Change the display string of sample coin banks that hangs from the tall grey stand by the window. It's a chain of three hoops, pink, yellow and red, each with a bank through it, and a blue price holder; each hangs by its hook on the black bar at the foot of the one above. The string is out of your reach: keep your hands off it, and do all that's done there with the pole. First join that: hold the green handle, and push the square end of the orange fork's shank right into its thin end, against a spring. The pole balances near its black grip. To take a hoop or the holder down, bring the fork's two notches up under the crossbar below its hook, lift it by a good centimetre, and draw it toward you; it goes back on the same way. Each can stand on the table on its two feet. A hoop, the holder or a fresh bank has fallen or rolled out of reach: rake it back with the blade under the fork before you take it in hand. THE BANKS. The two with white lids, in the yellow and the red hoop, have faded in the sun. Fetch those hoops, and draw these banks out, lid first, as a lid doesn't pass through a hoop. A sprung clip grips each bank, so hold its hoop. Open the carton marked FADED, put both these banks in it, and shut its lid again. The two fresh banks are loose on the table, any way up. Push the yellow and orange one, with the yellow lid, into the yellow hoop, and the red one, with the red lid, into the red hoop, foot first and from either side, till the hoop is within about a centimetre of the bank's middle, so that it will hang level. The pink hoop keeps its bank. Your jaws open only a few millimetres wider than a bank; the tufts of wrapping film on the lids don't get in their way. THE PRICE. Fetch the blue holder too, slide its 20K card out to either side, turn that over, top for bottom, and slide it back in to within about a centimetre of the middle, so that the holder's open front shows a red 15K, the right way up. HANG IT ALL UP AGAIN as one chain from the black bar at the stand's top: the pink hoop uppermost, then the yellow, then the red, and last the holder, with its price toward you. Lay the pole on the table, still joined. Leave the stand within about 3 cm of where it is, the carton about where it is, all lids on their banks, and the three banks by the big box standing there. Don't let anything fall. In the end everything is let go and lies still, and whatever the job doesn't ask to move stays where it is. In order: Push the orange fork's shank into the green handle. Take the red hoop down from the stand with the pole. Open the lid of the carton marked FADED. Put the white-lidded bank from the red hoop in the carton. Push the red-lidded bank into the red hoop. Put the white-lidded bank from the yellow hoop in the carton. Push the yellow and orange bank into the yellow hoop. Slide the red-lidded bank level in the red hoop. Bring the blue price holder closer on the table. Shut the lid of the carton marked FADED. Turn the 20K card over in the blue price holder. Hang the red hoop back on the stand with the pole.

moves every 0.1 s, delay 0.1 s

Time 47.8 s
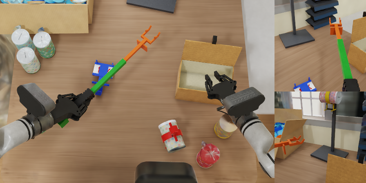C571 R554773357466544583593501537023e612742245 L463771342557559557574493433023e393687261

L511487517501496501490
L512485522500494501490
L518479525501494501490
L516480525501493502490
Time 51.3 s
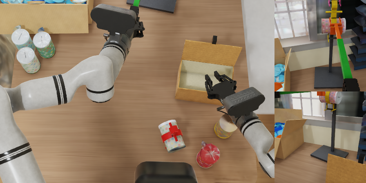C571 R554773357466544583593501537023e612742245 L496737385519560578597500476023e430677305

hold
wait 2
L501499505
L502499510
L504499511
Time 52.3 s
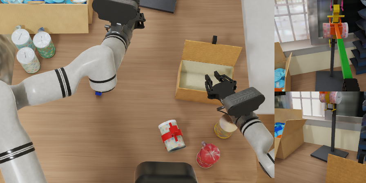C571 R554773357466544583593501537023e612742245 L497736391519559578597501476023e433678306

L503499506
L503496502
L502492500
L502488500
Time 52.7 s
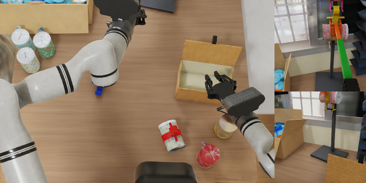C571 R554773357466544583593501537023e612742245 L498734393519559578597501475023e434677306

L500485501
L500486500
L500486501
L500491501
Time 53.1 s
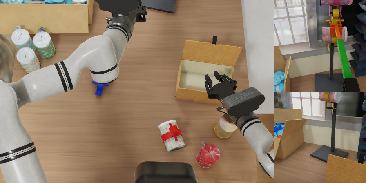C571 R554773357466544583593501537023e612742245 L497730393519560578597501476023e434675306

L500496501
L501499500
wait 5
L500502499
L501503498
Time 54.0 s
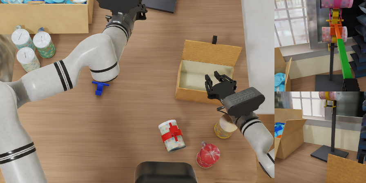C571 R554773357466544583593501537023e612742245 L498729392519559578597500476023e434674305

L500503495
L498503492
L495502488
L493500486
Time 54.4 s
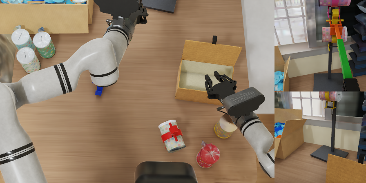C571 R554773357466544583593501537023e612742245 L498730389520560578597500475023e433674305

L493499479
L492499474
L490500471
L487500471
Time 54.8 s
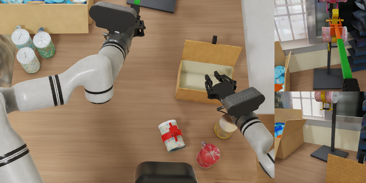C571 R554773357466544583593501537023e612742245 L495730378520560578597500475023e428672301

L484506474501503500490
L482511479501505500490
L477518487500506501490
L477520492501507501490
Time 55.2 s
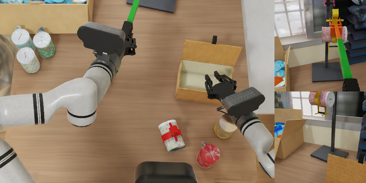C571 R554773357466544583593501537023e612742245 L490734369526559576595500468023e418672295

L477522493500507500490e469515478
L478523492500507500490e472514478
L480521492500506500490
L481521490500506501490
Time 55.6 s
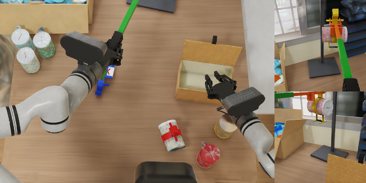C571 R554773357466544583593501537023e612742245 L482744366535558573590500457023e407677286

L481521489500507500490
L481522488499507500490
L480522487499506500490
L482521486500506500490
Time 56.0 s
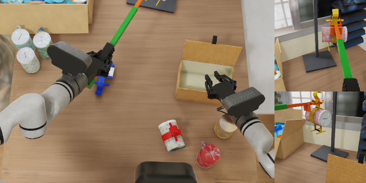C571 R554773357466544583593501537023e612742245 L476750362542558570586500449023e401679278

L483522483499506500490
L483521482499506500490
L483521480499505500490
L484521479499505500490
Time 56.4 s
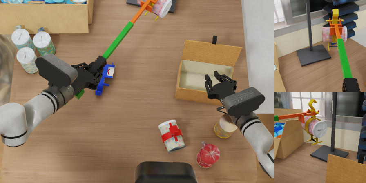C571 R554773357466544583593501537023e612742245 L469759355548559565581500441023e396682270

L486520477500505500490
L486520476500505500490
L487521473499505499490
L488520472499504499490
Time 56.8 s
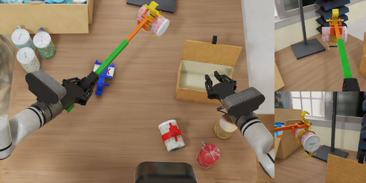C571 R554773357466544583593501537023e612742245 L463767345553559562575502434023e393686260

L490519470499504499490
L490520469498504499490
L494512481
L495510480499502499490
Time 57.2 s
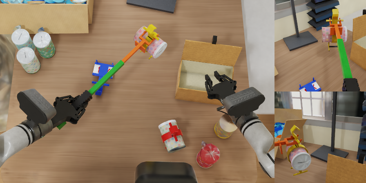C571 R554773357466544583593501537023e612742245 L459773335556559558571501430023e392689252

L495512473500504499490
L494515473
L495513474499502498490
L496513470500503498490
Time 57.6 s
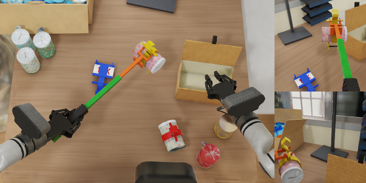C571 R554773357466544583593501537023e612742245 L456778326558559556568502427023e391690246

L496512473
L497511473499501498490
L496512470499502499490
L497512472499502499490
